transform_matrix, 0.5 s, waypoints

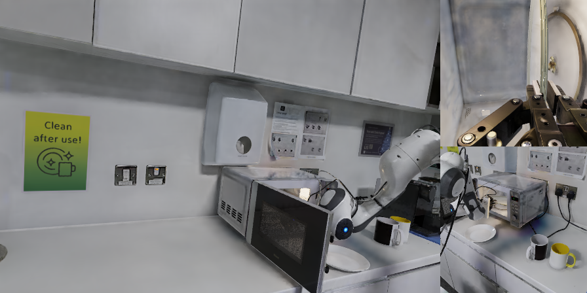R 722 168 103, 98 -8 -20, -20 2 -98, 12. Camera -121 975 474, 86 -50 -10, -49 -87 11
matrix: -0.081 -0.195 0.977 0.722 -0.997 0.021 -0.078 0.168 -0.005 -0.981 -0.196 0.103; gripper: 0.012

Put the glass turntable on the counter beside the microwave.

matrix: -0.085 -0.141 0.986 0.713 -0.996 0.013 -0.084 0.170 -0.001 -0.990 -0.141 0.115; gripper: 0.000
